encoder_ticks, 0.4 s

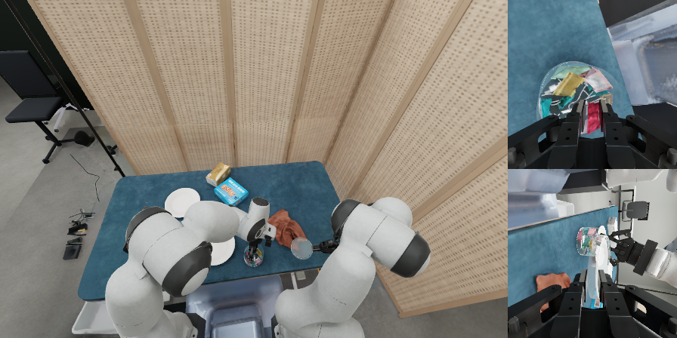R joints -24 22 -27 -136 44 85 55, 292 -365 139, 5 94 -34, 2 34 94, 13. L joints -43 16 -1 -135 -12 133 27, 296 -71 69, -31 9 -95, -91 26 32, 16. Camera -57 -39 1108, 65 -4 -76, -2 -100 3
1780,2293,1736,503,2549,3019,2678,13,1560,2230,2037,515,1912,3566,2353,16

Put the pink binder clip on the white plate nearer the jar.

1780,2293,1736,503,2549,3019,2678,0,1586,2138,2058,476,1959,3524,2406,0
